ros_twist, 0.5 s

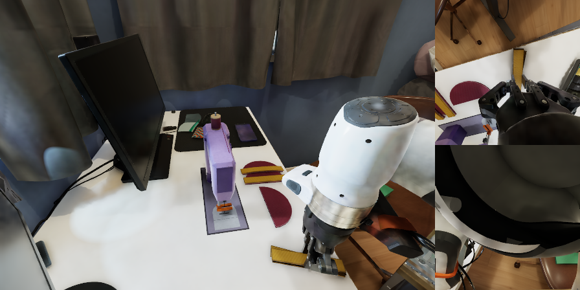R 190 424 23, 0 0 -100, -78 63 0, 25. Camera 98 691 460, 74 -39 -55, -48 -88 -2

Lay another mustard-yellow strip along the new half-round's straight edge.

twist: {linear: {x: 0.049, y: -0.011, z: 0.112}, angular: {x: -0.01, y: 0.00, z: -0.50}}
gripper: {position: 0.015}
